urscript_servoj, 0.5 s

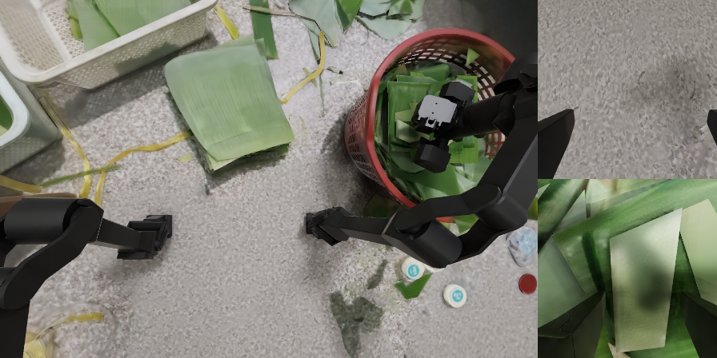R joints 142 98 96 -87 0 -105, 241 -422 192, 1 0 -100, 92 -40 1, 48. L joints -1 69 74 -45 0 0, -346 237 297, -77 1 -64, 2 100 0, 86. Camera 125 -5 673, 2 -12 -99, 0 -99 12
servoj([2.4718, 1.7160, 1.6721, -1.5206, -0.0050, -1.8329]) # right
rq_move(111) # right
servoj([-0.0226, 1.1973, 1.2919, -0.7899, -0.0035, 0.0035]) # left
rq_move(0) # left

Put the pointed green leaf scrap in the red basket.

servoj([2.4704, 1.6738, 1.6830, -1.5160, -0.0064, -1.8336]) # right
rq_move(98) # right
